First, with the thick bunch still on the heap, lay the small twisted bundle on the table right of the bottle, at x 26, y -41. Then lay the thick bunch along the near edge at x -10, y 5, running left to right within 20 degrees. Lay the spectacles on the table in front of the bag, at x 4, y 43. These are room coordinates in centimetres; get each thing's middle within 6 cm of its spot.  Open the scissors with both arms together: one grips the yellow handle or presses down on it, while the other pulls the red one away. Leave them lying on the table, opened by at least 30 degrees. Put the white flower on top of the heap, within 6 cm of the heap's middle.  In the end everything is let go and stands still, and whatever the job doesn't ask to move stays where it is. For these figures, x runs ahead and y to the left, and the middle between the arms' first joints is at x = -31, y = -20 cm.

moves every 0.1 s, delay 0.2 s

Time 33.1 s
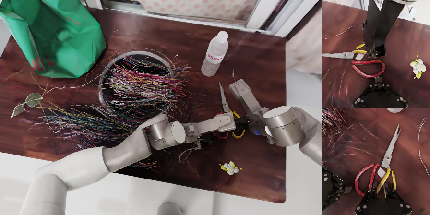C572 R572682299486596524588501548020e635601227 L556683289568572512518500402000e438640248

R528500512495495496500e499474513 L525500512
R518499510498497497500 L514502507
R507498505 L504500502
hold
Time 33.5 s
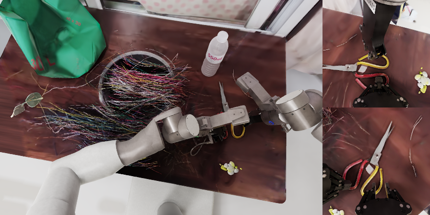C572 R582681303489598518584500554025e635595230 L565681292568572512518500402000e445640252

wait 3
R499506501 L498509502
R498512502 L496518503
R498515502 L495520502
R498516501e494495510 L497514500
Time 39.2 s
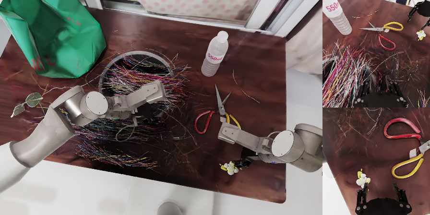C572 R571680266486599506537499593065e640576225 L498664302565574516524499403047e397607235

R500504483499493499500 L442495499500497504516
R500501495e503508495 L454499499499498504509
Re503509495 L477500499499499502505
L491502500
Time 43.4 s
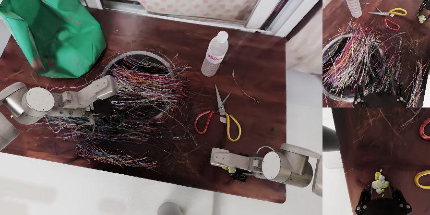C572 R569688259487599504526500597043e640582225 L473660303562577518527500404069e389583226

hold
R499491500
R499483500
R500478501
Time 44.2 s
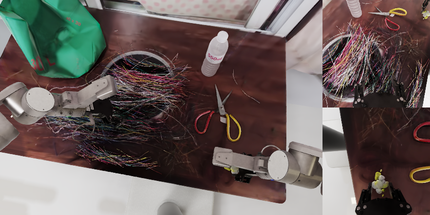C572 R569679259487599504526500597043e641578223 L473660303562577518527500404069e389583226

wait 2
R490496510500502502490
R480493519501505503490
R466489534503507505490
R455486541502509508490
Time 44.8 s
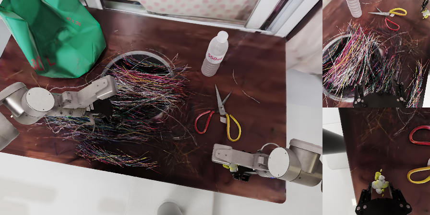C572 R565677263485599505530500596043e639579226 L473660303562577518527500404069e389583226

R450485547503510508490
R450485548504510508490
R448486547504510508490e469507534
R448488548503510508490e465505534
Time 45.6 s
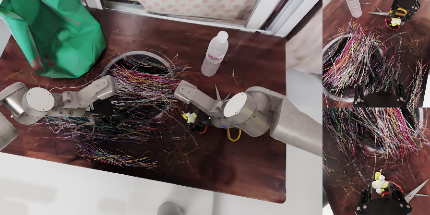C572 R527667302468592522556500583043e616587251 L473660303562577518527500404069e389583226

R446503548504508506490
R447506547503508505490
R448506547503508505490
R448506546503507505490
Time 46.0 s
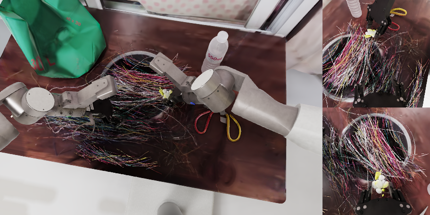C572 R507667324464588531565499576043e597592261 L473660303562577518527500404069e389583226

R464516531502505503490
R480526517501503501490
R494528506
R498522501e492516496
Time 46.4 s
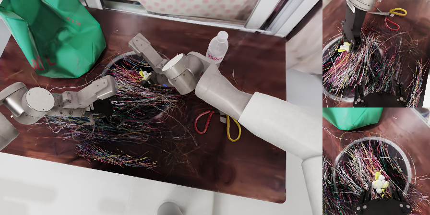C572 R492672338462585537571500571043e578596264 L473660303562577518527500404069e389583226

R499512499500500500517e498512497
R498505497499501501517
R499501499500500500512
hold
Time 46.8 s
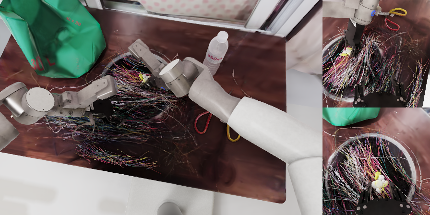C572 R492678339463585538571500570057e575600263 L473660303562577518527500404069e389583226

hold
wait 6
R505487495
R510474491
R522459482
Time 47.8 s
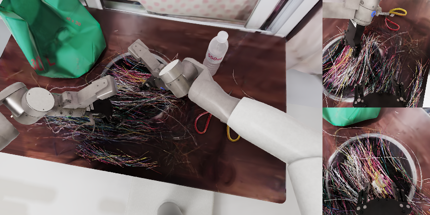C572 R492677337463585537571500571059e579600263 L473660303562577518527500404069e389583226

R533453473
R542457467501500501509
R545463463501500501509
R538474468500500501508
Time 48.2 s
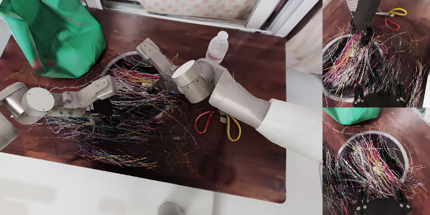C572 R504661326464585537571500570062e595597260 L473660303562577518527500404069e389583226

R528480477
R515489489
R505494498
R501497500
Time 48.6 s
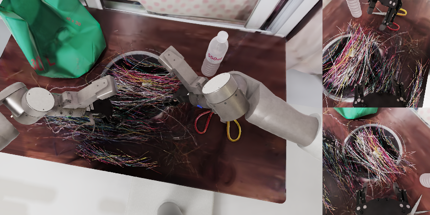C572 R515654315463585537571501570069e610595255 L473660303562577518527500404069e389583226

R500497501
R500498501
R501498501
hold
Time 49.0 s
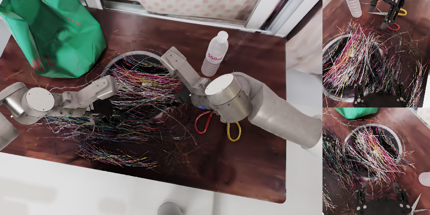C572 R515653315463585537571500570069e611595254 L473660303562577518527500404069e389583226

hold
hold
hold
hold
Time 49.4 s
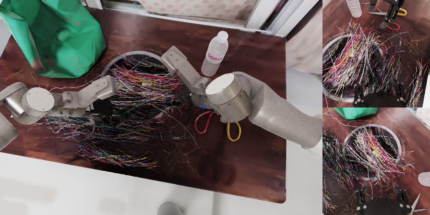C572 R516653315463585537571500570069e611595254 L473660303562577518527500404069e389583226

hold
hold
hold
hold
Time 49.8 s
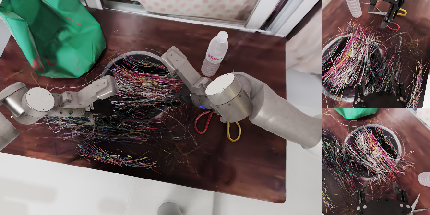C572 R516653315463585537571500570069e611595254 L473660303562577518527500404069e389583226

hold
hold
hold
hold
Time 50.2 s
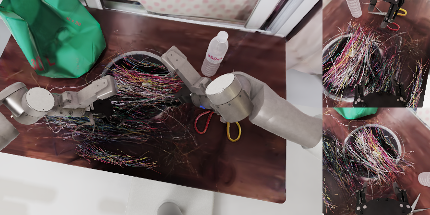C572 R516653315463585537571500570069e611595254 L473660303562577518528500404069e389583226

done
